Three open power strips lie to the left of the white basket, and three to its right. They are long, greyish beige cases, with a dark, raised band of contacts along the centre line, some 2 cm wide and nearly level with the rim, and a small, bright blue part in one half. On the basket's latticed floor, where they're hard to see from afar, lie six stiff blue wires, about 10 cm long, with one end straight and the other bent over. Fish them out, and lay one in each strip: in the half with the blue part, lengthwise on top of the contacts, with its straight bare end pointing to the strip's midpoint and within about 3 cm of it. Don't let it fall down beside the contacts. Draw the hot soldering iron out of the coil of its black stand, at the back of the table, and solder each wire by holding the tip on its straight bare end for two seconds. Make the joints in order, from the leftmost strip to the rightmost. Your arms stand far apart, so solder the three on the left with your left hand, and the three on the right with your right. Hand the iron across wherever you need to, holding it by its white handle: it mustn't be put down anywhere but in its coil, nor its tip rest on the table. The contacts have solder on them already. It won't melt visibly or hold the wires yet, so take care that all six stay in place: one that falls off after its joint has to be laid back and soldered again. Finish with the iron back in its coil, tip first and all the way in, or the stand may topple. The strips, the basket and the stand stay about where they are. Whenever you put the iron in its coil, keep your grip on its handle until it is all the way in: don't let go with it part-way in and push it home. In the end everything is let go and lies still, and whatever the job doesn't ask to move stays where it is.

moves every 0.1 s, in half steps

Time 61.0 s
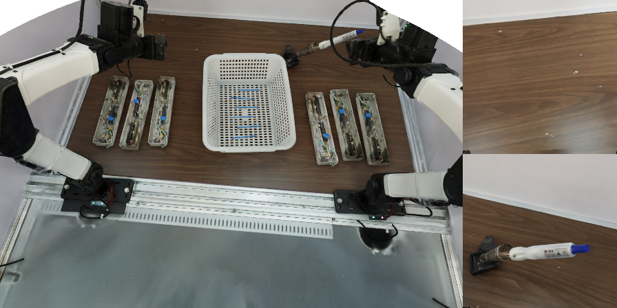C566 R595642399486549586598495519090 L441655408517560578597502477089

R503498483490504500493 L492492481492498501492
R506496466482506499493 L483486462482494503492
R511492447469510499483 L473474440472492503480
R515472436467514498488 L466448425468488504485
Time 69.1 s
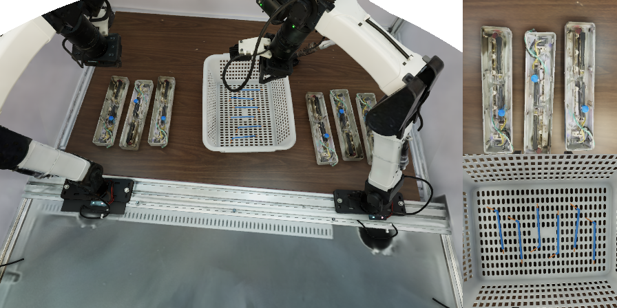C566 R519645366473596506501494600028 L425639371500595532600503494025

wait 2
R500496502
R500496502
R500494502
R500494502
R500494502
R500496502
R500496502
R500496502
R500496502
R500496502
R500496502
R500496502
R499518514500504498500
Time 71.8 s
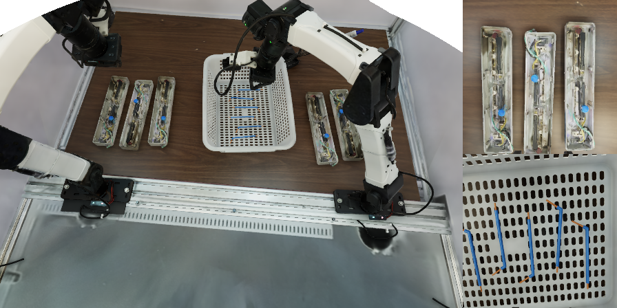C566 R516670380481598503506498600028 L425639371500595532600503494025

R500552535497506494500
R499538529499506496500
R499532527499504496500
R500532524499504496500
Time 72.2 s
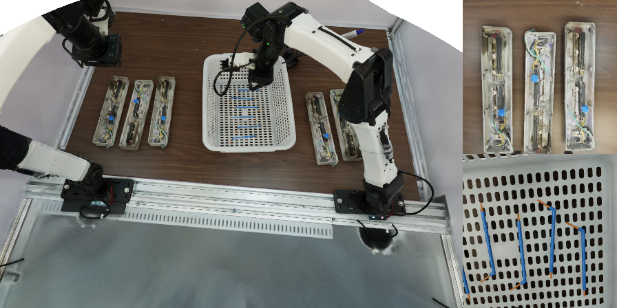C566 R515674383481598503507498600028 L425639371500595532600503494025

R501536526499506494500
R504542524497506494500
R504542524497506494500
R504534520497506494500
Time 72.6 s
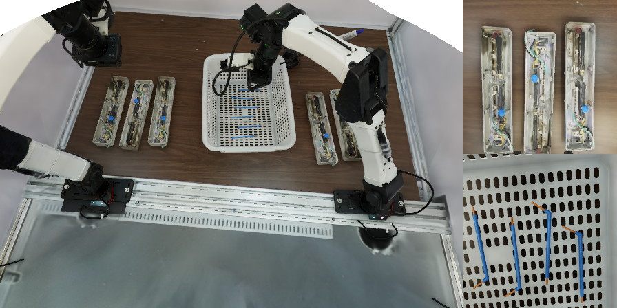C566 R515676384482598503507499600028 L425639371500595532600503494025

R503528518497504496500
R503524516497504496500
R504524513497504496500
R504522513497504496500
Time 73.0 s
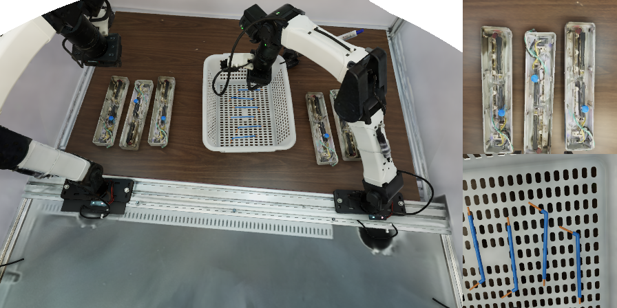C566 R515676385482598503508498600028 L425639371500595532600503494025

R506524513497504496500
R506522511497504496500
R505516505
R502506502
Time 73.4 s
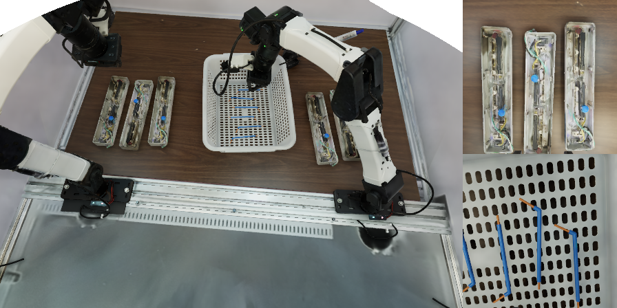C566 R516680386484599502509499600028 L425639371500595532600503494025

hold
R498494498
R498494498
R498494498
R498496498
R500496500
R500496500
R500496500
hold
R500496500
R500496500
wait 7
R500516498
R500538498
R499556496
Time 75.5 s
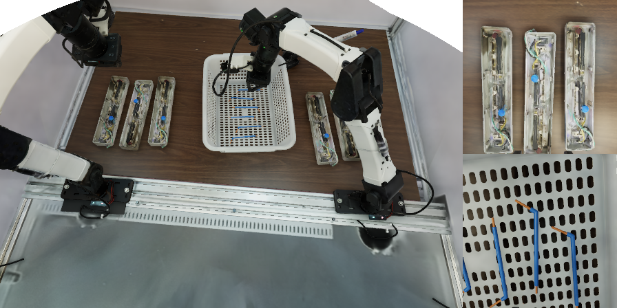C566 R516683387484599502510499600028 L425639371500595532600503494025

R503562493
R499550496
R496538499
R496530501
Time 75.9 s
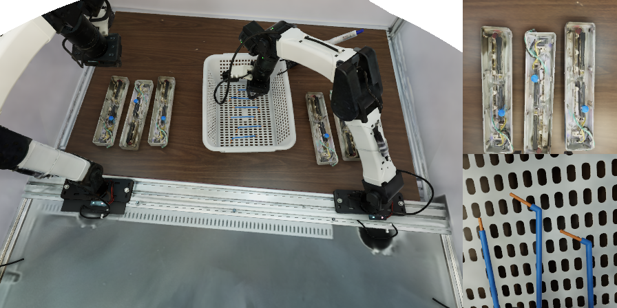C566 R516690386485599501510500600028 L425639371500595532600503494025

R496524499
R497518496
R499518494
R501522492
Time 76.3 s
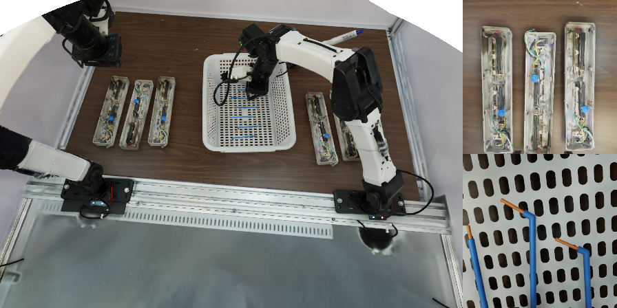C566 R516693387483599503510499599028 L425639371500595532600503494025

R502524489
R502524489
R502524489
R502518489
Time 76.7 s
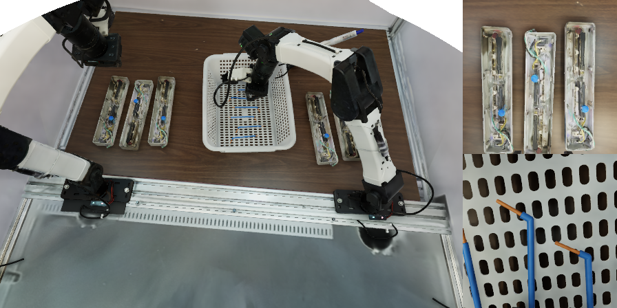C566 R515694387483598504510498599028 L425639371500595532600503494025

R502516489
R504516487
R506516487
R506516487
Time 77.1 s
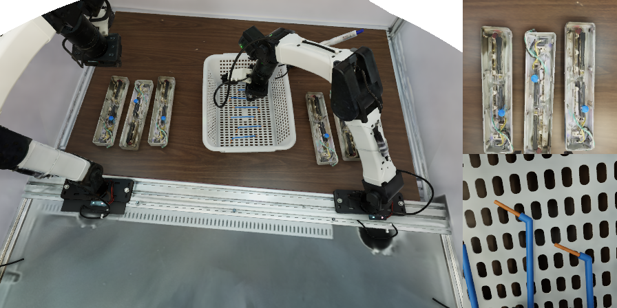C566 R515695387483598504510498599028 L425639371500595532600503494025

R504512487
R502508491
R502508491
R502508491
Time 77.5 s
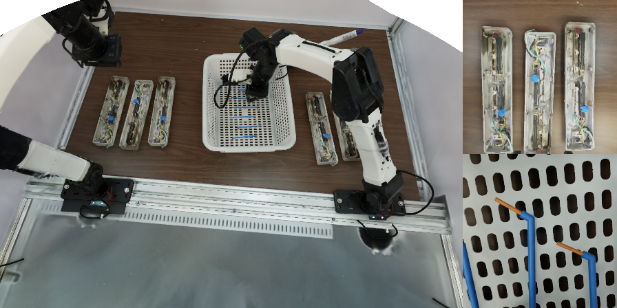C566 R516695387483598504510498599028 L425639371500595532600503494025

R502508491
R502508491
R501508492
R501506494
R501506494497500496472 L500488500
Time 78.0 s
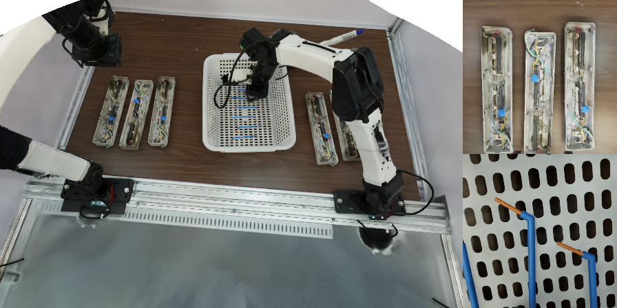C566 R516695386483598504510498599022 L425639371500595532600502494025

R501506494498500498472 L500476500
R502488498498502498484 L514468497500508500500
R503468504 L526472489496516503500
R511438502500510498500 L545508482491526506500
